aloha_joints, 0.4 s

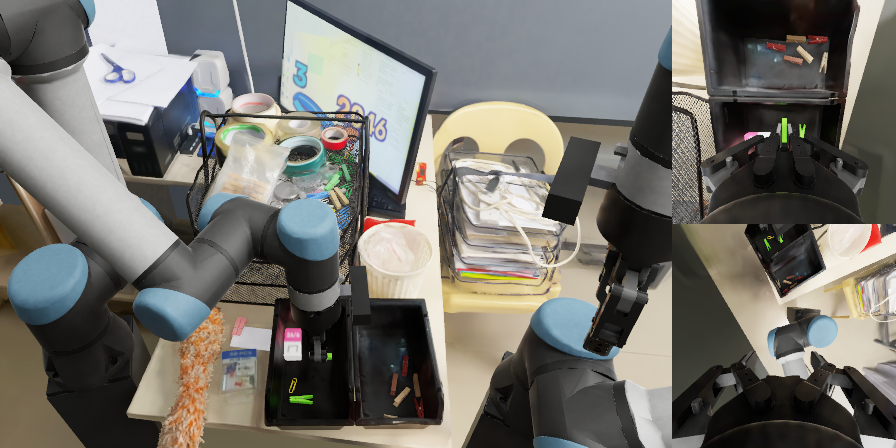R joints -160 -141 105 -49 -90 19, -128 -327 409, 0 -8 -100, 91 -41 3, 85. L joints -222 -91 131 -133 -89 -27, -4 -26 93, 1 -4 -100, -99 -13 0, 8. Camera -448 -87 794, 73 6 -68, 10 -99 2
[-3.874, -1.580, 2.289, -2.319, -1.551, -0.473, 0.09, -2.800, -2.465, 1.830, -0.852, -1.574, 0.334, 1.00]

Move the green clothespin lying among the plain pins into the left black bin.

[-3.891, -1.506, 2.422, -2.488, -1.568, -0.486, 0.01, -2.800, -2.465, 1.830, -0.852, -1.574, 0.334, 1.00]
